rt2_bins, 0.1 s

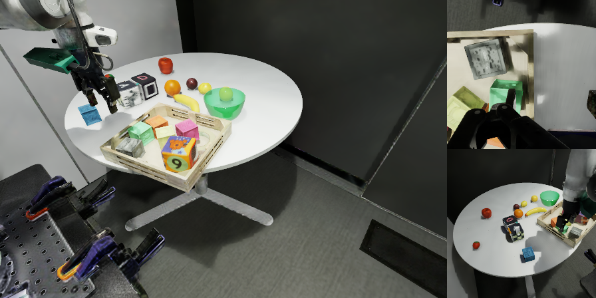R 398 204 141, -4 -1 -100, -22 97 0, 79. Camera 206 -426 480, 55 50 -67, 66 -75 -2

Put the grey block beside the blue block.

0 128 119 125 128 128 133 26
